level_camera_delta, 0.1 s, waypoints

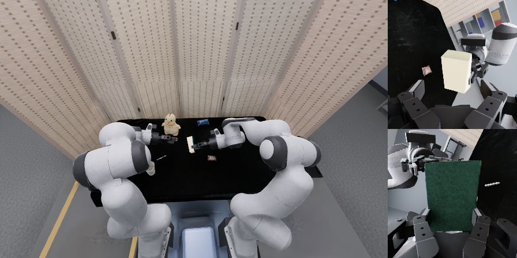R 9 892 566, -97 21 -13, 14 90 42, 56. L -120 854 593, 94 32 9, 33 -86 -38, 85. Camera 1109, 1 78 63, 100 -1 0

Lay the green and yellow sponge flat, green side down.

R484470518495507524460 L532494514501504476501
